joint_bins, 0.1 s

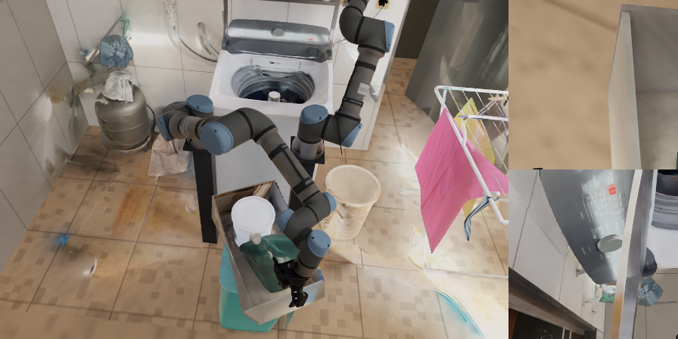R joints -110 -130 -35 -120 148 70, 701 -401 1275, 17 84 -51, -99 16 -6, 79. L joints -224 -151 -53 -70 74 -251, -715 -185 782, -15 25 -96, 89 46 -2, 87. Camera -1357 -90 2103, 69 4 -73, 10 -99 4

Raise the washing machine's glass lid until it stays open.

128 127 129 127 128 127 255 128 128 128 128 128 128 254
